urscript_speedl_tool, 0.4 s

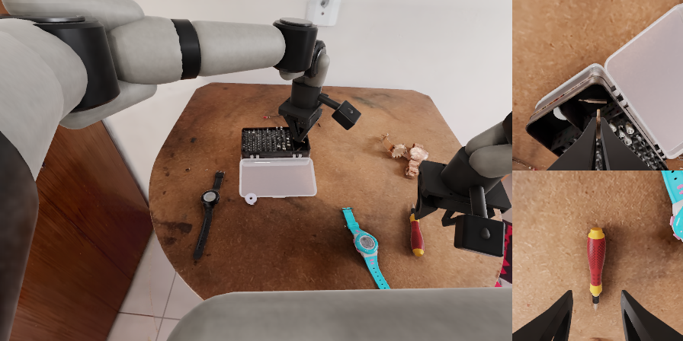R 291 370 232, 1 100 0, -95 1 31, 40. L 91 369 444, -1 100 -2, -56 -2 -83, 3. Base. Camera 443, -1 73 68, 100 2 0

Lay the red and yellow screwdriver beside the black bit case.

speedl(in_tool([0.008, -0.009, 0.020, 0.00, 0.00, -0.01]), a=5) # right
rq_move(144) # right
speedl(in_tool([0.002, -0.005, -0.004, 0.01, 0.00, 0.00]), a=5) # left
rq_move(255) # left
set_base([0.000, 0.000, 0.000])
